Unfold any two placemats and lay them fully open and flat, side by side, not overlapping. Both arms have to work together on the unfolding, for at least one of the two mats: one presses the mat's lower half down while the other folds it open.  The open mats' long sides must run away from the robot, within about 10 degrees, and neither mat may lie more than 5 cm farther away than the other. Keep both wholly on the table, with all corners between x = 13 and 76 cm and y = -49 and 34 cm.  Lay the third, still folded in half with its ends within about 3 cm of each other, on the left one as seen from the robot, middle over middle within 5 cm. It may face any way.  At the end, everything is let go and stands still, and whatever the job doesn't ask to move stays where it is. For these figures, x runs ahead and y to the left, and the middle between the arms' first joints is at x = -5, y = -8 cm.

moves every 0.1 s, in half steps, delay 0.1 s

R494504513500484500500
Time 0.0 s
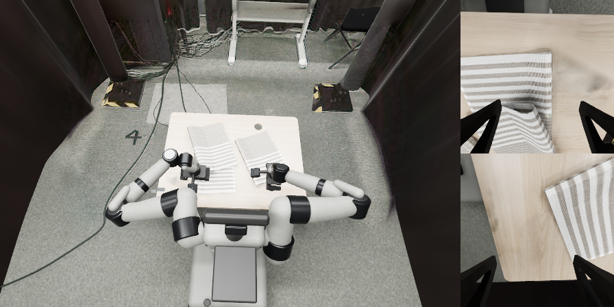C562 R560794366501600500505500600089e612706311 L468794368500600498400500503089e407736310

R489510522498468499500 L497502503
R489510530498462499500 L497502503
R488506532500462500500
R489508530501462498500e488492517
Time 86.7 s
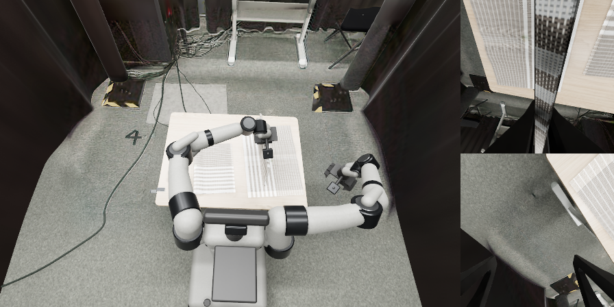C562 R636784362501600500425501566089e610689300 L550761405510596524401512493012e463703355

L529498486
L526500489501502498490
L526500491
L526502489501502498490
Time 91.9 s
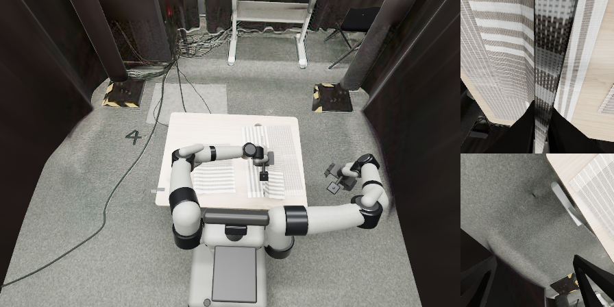C562 R636784362501600500425501566089e610689300 L552796393513596524401512503011e463718355

L473528500500500508490
L473530498500500508490
L471532499500500508490
L471532497498500508490
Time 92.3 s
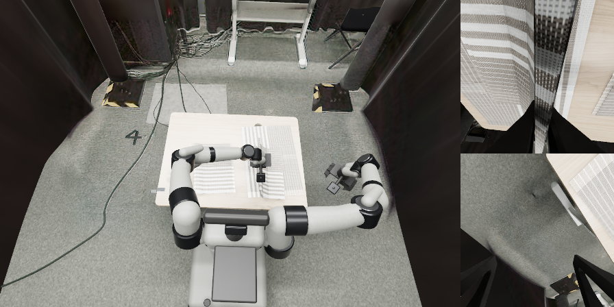C562 R636784362501600500425501566089e610689300 L548800393508597525400508503011e463718355

L473532498498500508490
L473532498500500508490
L474534496500500508490
L476534495498500506490
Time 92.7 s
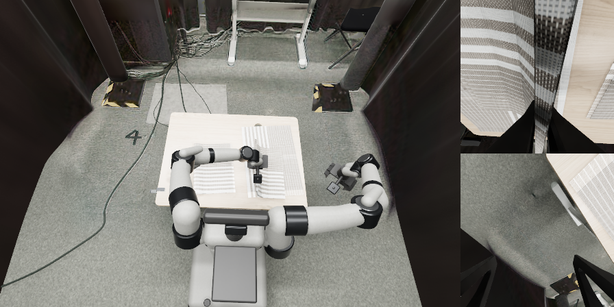C562 R636784362501600500425501566089e610689300 L544805394504597525400503503011e463720355

L482526497
L484526497
L484530497
L481536494
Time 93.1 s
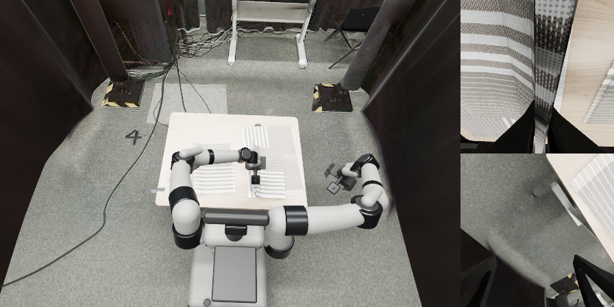C562 R636784362501600500425501566089e610689300 L541809394502597525400502502011e462721355

L481538494
L481536494
L481538494
L483536493e493528496
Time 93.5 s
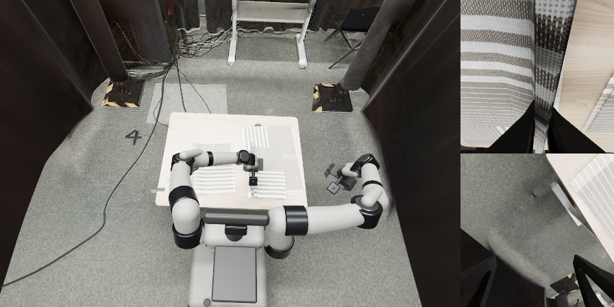C562 R636784362501600500425501566089e610689300 L539814394502597525400502502011e462724354

L485536493e495530496
L488528492497500503536
L490518493497500503536
L492512491497502503527
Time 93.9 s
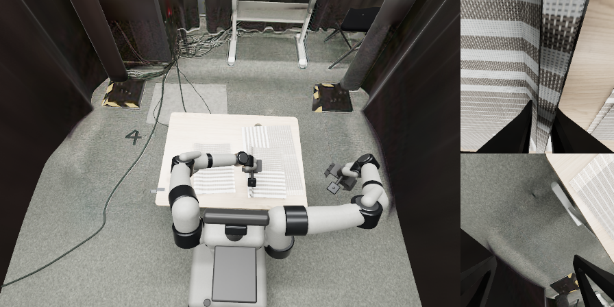C562 R636784362501600500425501566089e610689300 L538818394502597525400502502028e461727354

L494506494499502502508
L493506496
L495506496
L495504496
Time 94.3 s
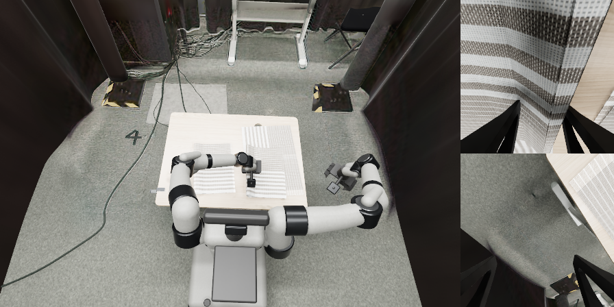C562 R636784362501600500425501566089e610689300 L537819394502597525400501502046e461728354

L496490499
L494478500
L497470501
L499464504
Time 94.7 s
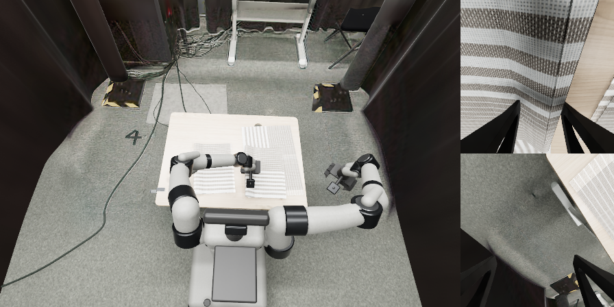C562 R636784362501600500425501566089e610689300 L536818393501597524400500503046e460727354

L499464504
L500462506
L500464506
L494466505
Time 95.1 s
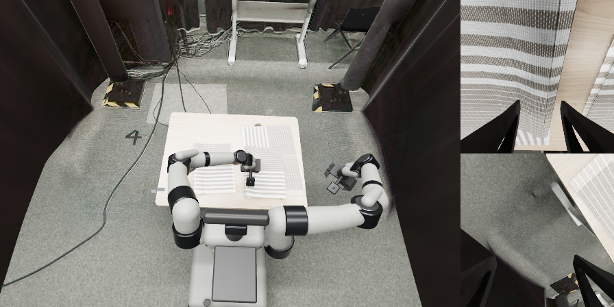C562 R636784362501600500425501566089e610689300 L535812393501597524400500502046e458723354

L489468503498498499500
L486466506
L487466509498498499500
L488466505
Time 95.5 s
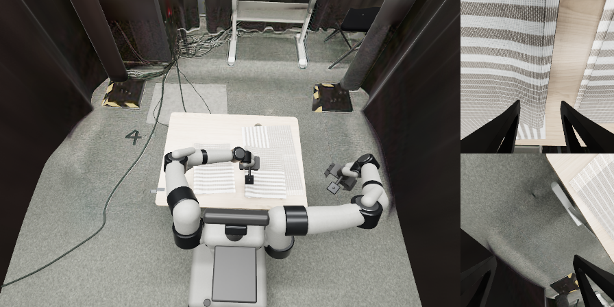C562 R636784362501600500425501566089e610689300 L533807393500597523400500501046e456720353

L488466505498496499500
L489470503e482492497
L488476505498498499500e483496495
L487484502496498499500
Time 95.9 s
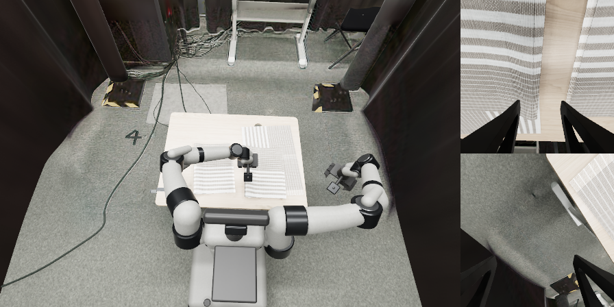C562 R636784362501600500425501566089e610689300 L530801394500598522400500500046e453717353

L484490499496496499500
L487488500
L489488503498496499500
L491486503
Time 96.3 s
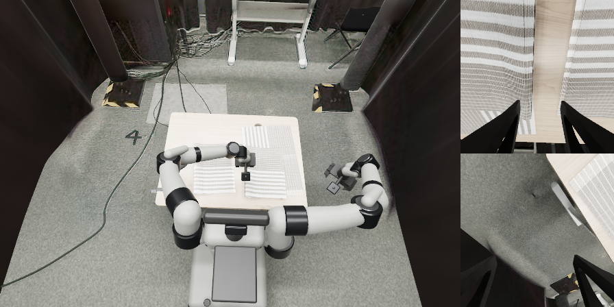C562 R636784362501600500425501566089e610689300 L527801393499598519400500497046e450716352

L492484504498498499500
L494486505
L494488505498498499500
L492488504
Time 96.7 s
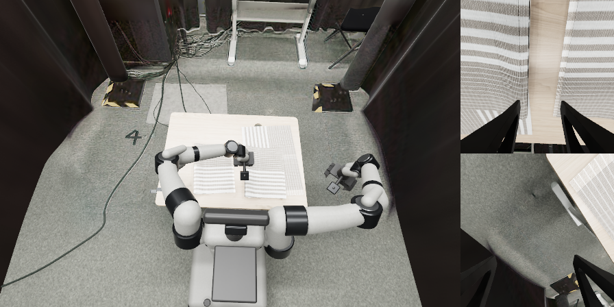C562 R636784362501600500425501566089e610689300 L525800393499599517400500496046e449715351

L492488504
L494486505501498498500
L495488503499498497500
L494486505
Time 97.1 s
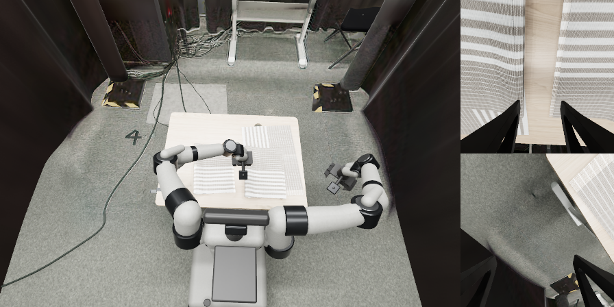C562 R636784362501600500425501566089e610689300 L523799393499599516400499495046e447714351

L494486505498498499500
L497486503
L494488505501498498500
L495490503
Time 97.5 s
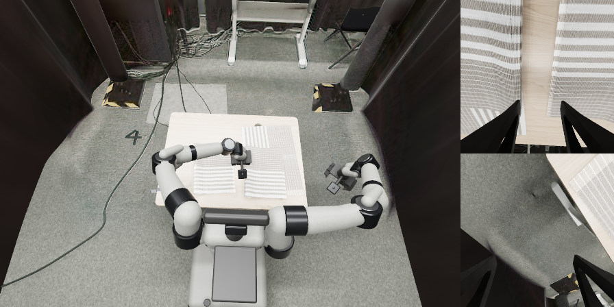C562 R636784362501600500425501566089e610689300 L521798394498599515400499493046e447714351

L501490503
L506492502
L506492502
L506492502
L506492502
L503494503
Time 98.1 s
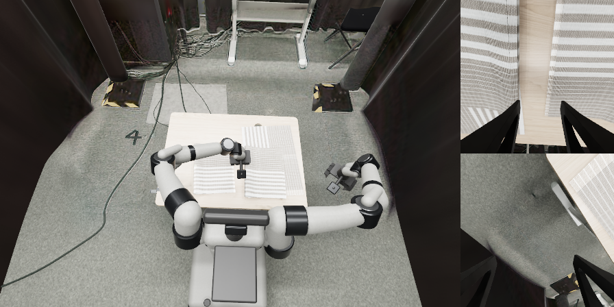C562 R636784362501600500425501566089e610689300 L521797394498599514400499493046e446713350

L503496503
hold
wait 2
R489500503 L488500498498496499500
R475502505 L476500497498492499500
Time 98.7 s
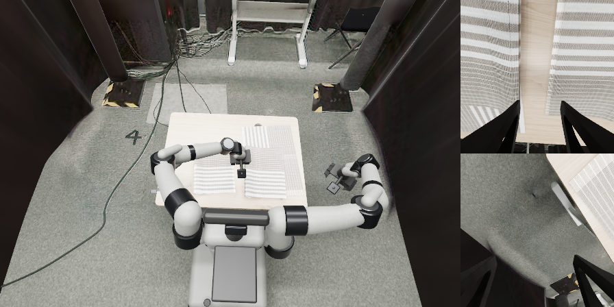C562 R636784362501600500425501566089e610689300 L521797394499599514400500493046e445713350

R469504505499496502500 L467498498500490500500
R470500508 L466500496500490500500
R474498511503496499500 L468502494498492499500
R467500511 L467506492497492501500
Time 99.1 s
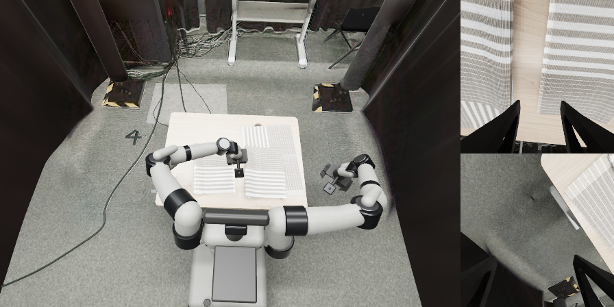C562 R631786362500600499423501564089e610689300 L516795393499599514401501487046e442711348

R470500508502496501500 L466504494500490500500
R475498507 L467502492500490500500
R475498507501498498500 L466502494498492499500
R472500508501498498500 L466504494498492499500
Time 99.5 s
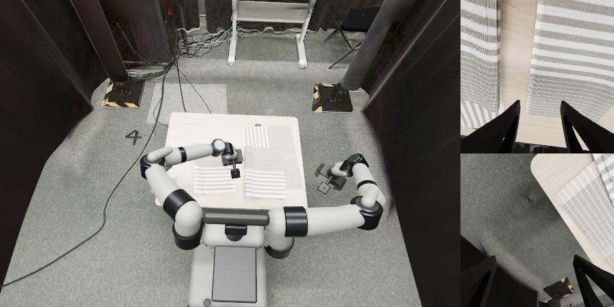C562 R625787363500600499422501562089e610688300 L510795392498599514402501481046e438710345

R472500508502496501500 L466504494498492499500
R472500508 L467504492498490499500
R470500508500496500500 L466502494500490500500
R470498510 L467504492499490502500
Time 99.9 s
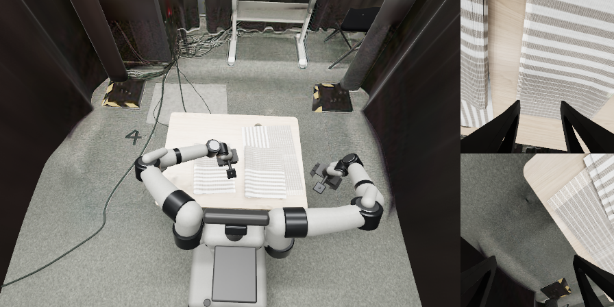C562 R620788364500600499420501561089e609688299 L504795392498599513403502475046e434708343

R469500511502496501500 L467504492497490501500e478502483
R470500510 L467502492498492499500e476502482
R470502508500496500500 L464504493498492499500
R469500507 L464506493498490499500
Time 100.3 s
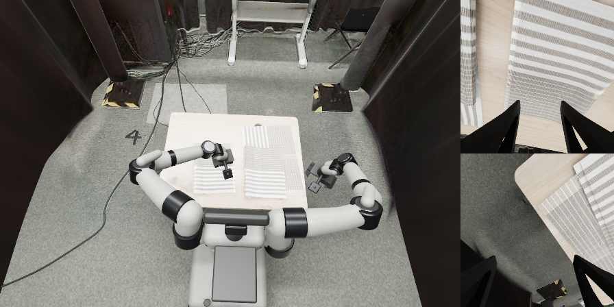C562 R614788365500600499419500559089e609688299 L498795390498599512405501470046e430707339

R468500509503496499500 L469506492498490499500
R468500509502494501500 L469504492498490499500
R470500510 L468504490498492499500
R470500508501496498500 L468506490498492499500
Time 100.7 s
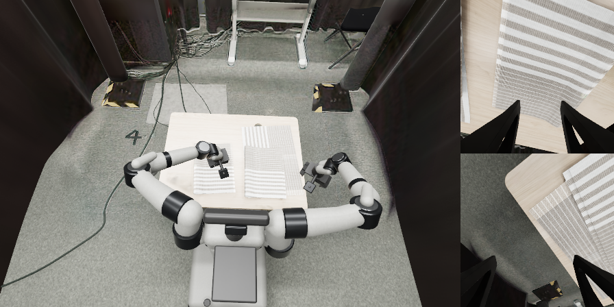C562 R608789366500600499417500556089e609688300 L492794390497599512407502464046e427706336

R469500507 L468506490498490499500
R469500507500496500500 L469504492498490499500
R470500510 L468504490498492499500
R468502509500496500500 L467502492498492499500
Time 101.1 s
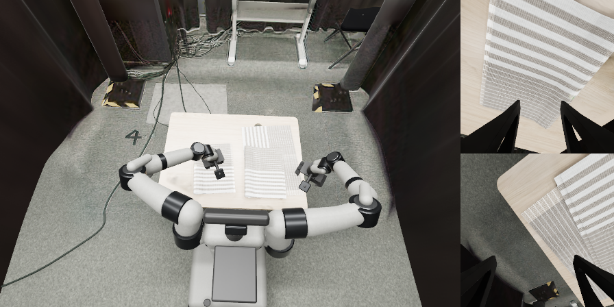C562 R603790367500600499416501554089e609688301 L486795389497599511409502458046e424704333

R469502507 L468502490498490499500
R469500507502496501500 L469502492498490499500
R469500507502496501500 L469504491498490499500
R468500509500496500500 L467504492500492500500
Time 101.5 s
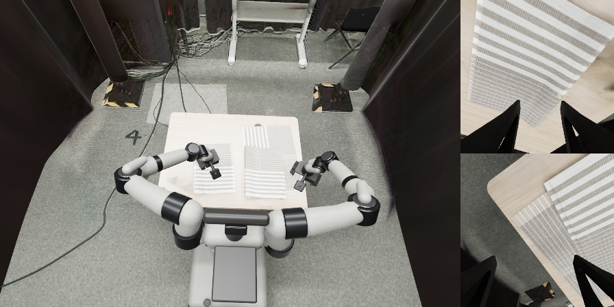C562 R597790368500600500415500552089e608688302 L481794388497600510412502453046e421702330

R469502507500496500500 L467504492498492499500
R470502508500496500500 L469502492498490499500
R471502506500496500500 L469502492498490499500
R469500507 L467502492498492499500
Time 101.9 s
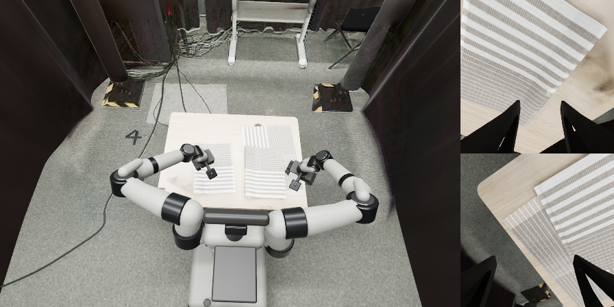C562 R592791369500600499413500550089e608688304 L475794387497600509415502448046e419701326

R467500506500496500500 L468504490498492499500
R469500507 L468504490500492500500
R469500507500496500500 L468504488498492499500
R467502505500494500500 L469502491498490499500e486502479
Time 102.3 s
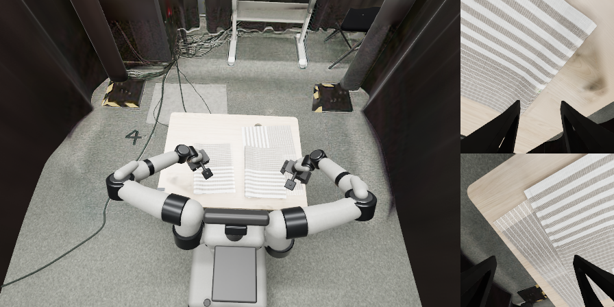C562 R586792371500600499412500548089e607689306 L469794386497600508418503443046e418699323

R467502506 L467502492498490499500e487502481
R469502505500496500500 L468506488497492501500
R469502505 L466506489497492501500
R469502505500496500500 L468506488496492499500
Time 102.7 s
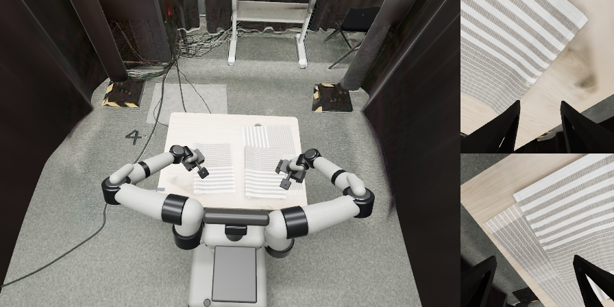C562 R581792372500600500411500545089e607689309 L463793386497600509422503438046e416699319

R467502505 L468506488496490499500
R467502505500496500500 L468506488498490499500
R467502505 L468506490498490499500
R467502505500496500500 L466506487496490499500
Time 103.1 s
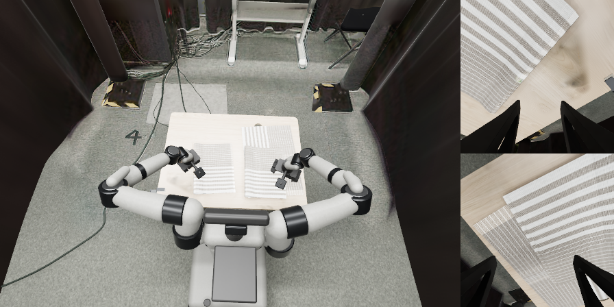C562 R575793373500600500410500543089e606690311 L458793384497600507425503434046e414697316

R467502505 L468506490498492499500
R469504505500496500500 L466506489498492499500
R469502505 L466506487498492499500
R467502505500496500500 L466508487496490499500
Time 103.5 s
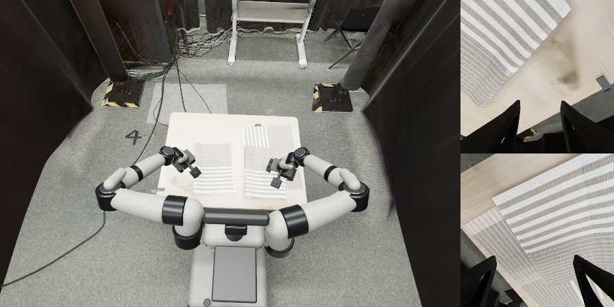C562 R570793374500600500409500541089e605690314 L452792383498600507429503430046e414696313

R467502505500496500500 L466508487496490501500
R465504504500496500500e500514515 L466508489498490499500
R465504504499496502500e500514515 L466506487498492499500
R468506501497496501500 L464506487496490499500
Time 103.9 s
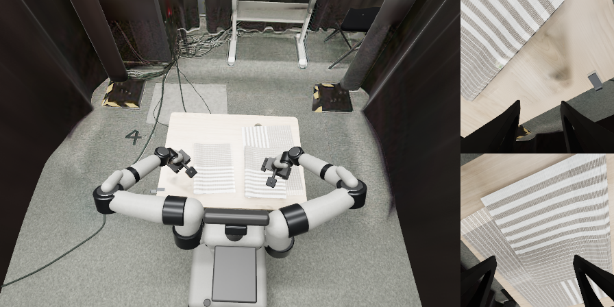C562 R563793376500600501408500539089e604692317 L446792382498600506434503425046e413695311

R472506502498496499500 L466506487496490499500
R472506504 L468506490498492499500
R469504505500498500500 L468506490498492499500
R469504505500496500500 L468506488496490499500
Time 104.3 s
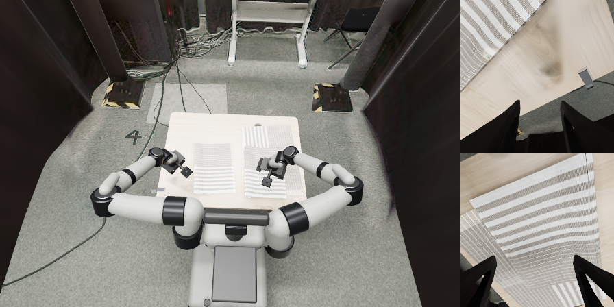C562 R558795376500600500407500536089e603693320 L440792381498600505438503421046e412694308

R466504502 L468506488496490499500
R468504503500496500500 L468506490498492499500
R468504503 L465504491498492499500
R467502505499496502500 L465504491498490499500
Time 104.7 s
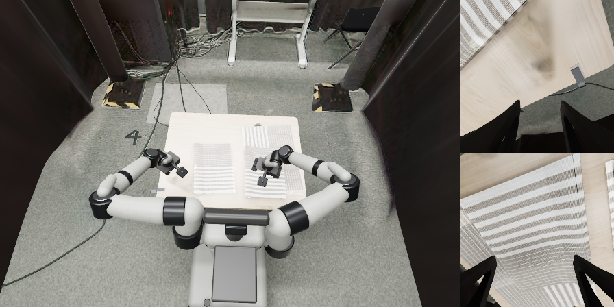C562 R553796377501600501406500534089e601695323 L435793380498600503443502418046e412693306

R465502504 L467502492498490499500
R468504503498496499500 L469504492498490499500
R470504503 L469504492500492500500
R467504505500496500500 L467504492498492499500
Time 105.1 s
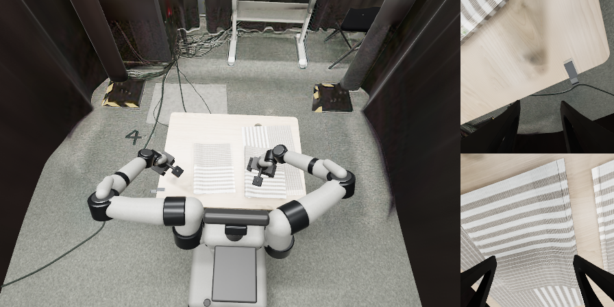C562 R547796378500600500405500530089e599696326 L429792379498600503448501414046e412692305

R471504506 L466504489498490499500
R471504506500498500500 L465502491498490499500
R473504506500496500500 L468504490498490499500
R471504506 L467504492498490499500
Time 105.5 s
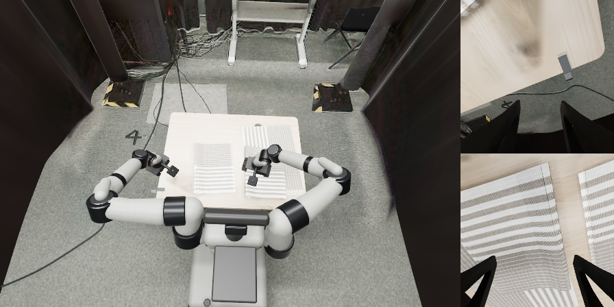C562 R541797379500600501404500528089e597698330 L423792378499600502453501411046e412692303

R471506506498498499500 L468504490498492499500
R473504506498498499500 L467502492498492499500
R471504506500498500500 L468502490498490499500
R472504504500498500500 L468504490498490499500
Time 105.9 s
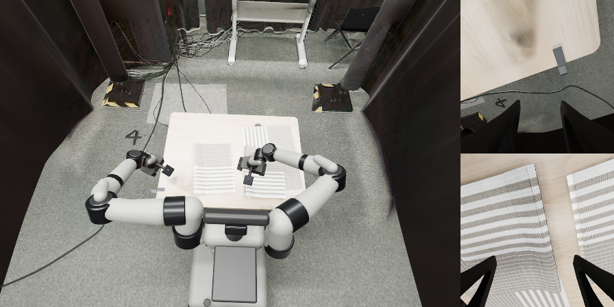C562 R535797380500600500403500525089e595700333 L417792377499600501459501409046e411691302

R472504504500496500500 L468504490498492499500
R470504508 L467504492498492499500
R470504508500498500500 L467504492499490497500
R471504506498496499500 L468504490499490497500
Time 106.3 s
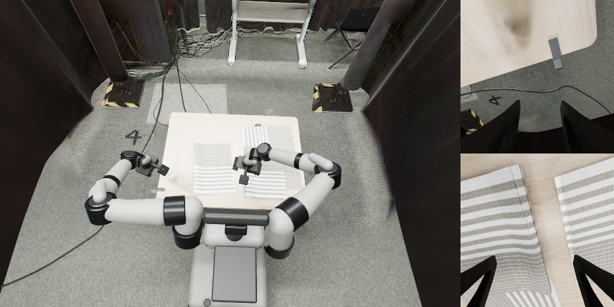C562 R529798381500600501403499523089e592702336 L411792376499600500464500407046e411691302

R472504504 L468504488498492499500
R472504504500498500500 L469502491498492499500
R470504503500496500500 L481502494
R471504506 L492504493
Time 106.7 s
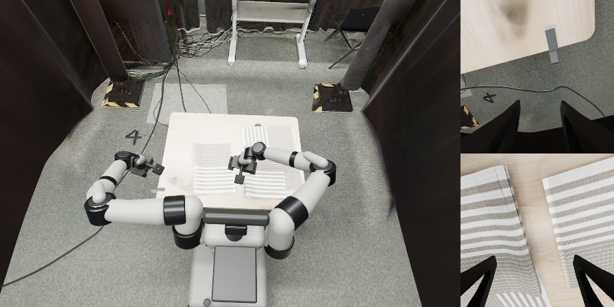C562 R524799382500600500402500520089e589704339 L406792375500600500469500405046e411691301

R470504508500496500500 L498506493
R471504506 L497506495
R471506506500496500500 L497506495
R470504503 L497504495
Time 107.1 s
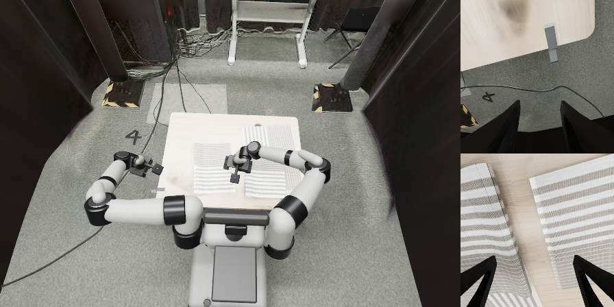C562 R518800383499600500402499518089e585706342 L405792375500600500470500405046e411691301

R469504505500496500500 L499504496
R473504506
R475504507501496498500
R474504504
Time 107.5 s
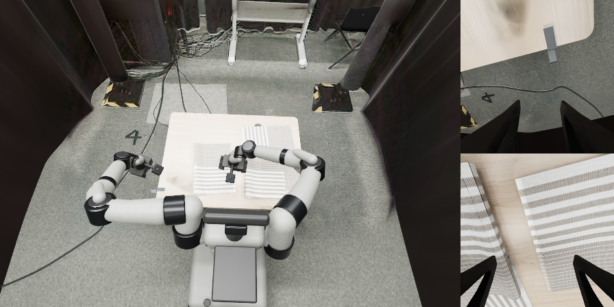C562 R512800384499600500401499516089e582708345 L405792375500600499470500405046e411691301

R471504506500496500500
R470504508
R472504508501496498500
R469504505
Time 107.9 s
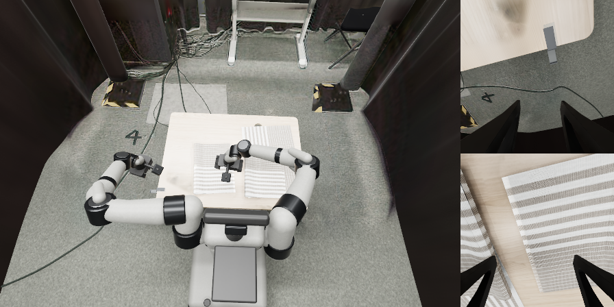C562 R507801385499600500401499514089e578710347 L405792375500600500470500405046e411691301

R467504505500494500500e480522511
R474504504e485520508
R476506503500496500500
R475506505
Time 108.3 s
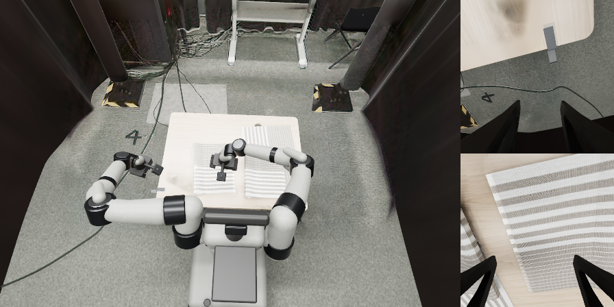C562 R501802386499600500401499512089e574713349 L405792375500600500470500405046e411691301

R472506504501494498500
R469504505501494498500
R470504503
R469504505500496500500
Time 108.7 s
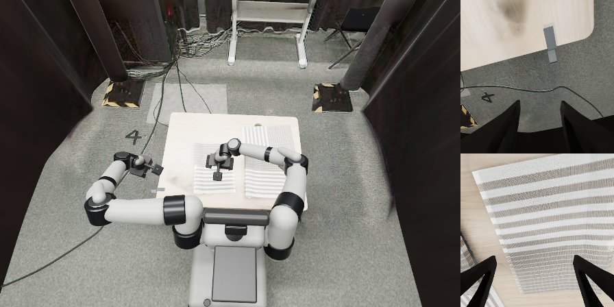C562 R496803387500600500400500509089e570716351 L405792375500600500470500405046e411691301

R471504506500494500500
R474504504
R474504502500496500500
R472504504501494498500
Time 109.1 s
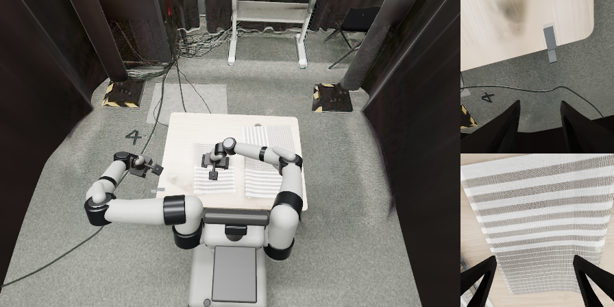C562 R490803388499600500400499507089e565718352 L405792375500600500470500405046e411691301

R471504506
R467502505500494500500
R468502503
R472504504500496500500
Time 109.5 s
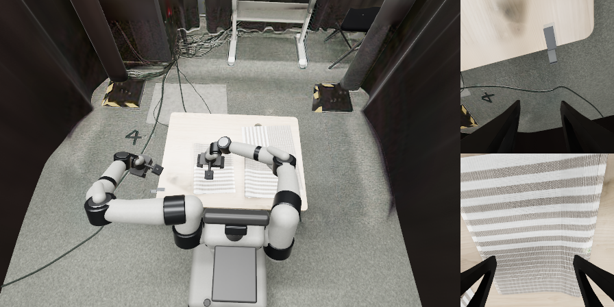C562 R484804390499600500400499504089e559720353 L405792375500600500470500405046e411691301

R472504504
R474504504501496498500
R476502503
R477502501500494500500
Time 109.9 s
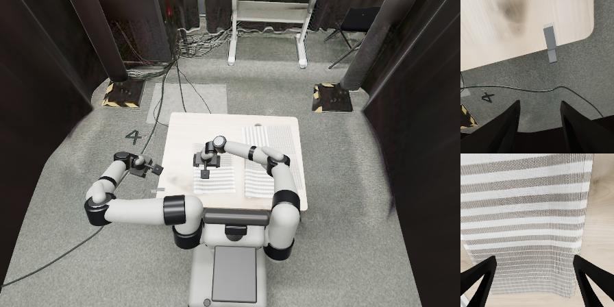C562 R479805391500600500400500502089e554721354 L405792375500600500470500405046e411691301

R479502502
R482504503
R483502501
R485502502501496498500
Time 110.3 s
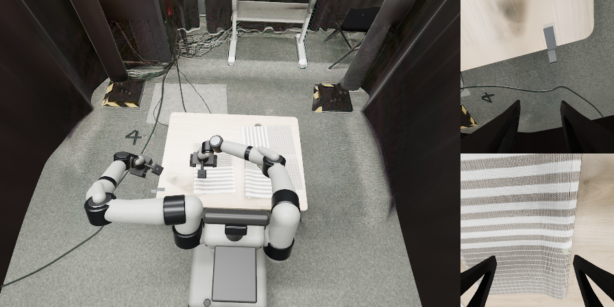C562 R475805391499600500400499500089e550723354 L405792375500600500470500405046e411691301

R487502502
R487502502
R489500501
R491500501
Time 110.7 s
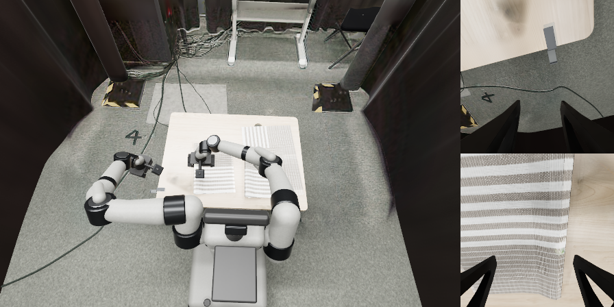C562 R473806392500600500400500499089e547723354 L405792375500600500470500405046e411691301

R491502501500496500500
R491502503
R489502503
R487500500
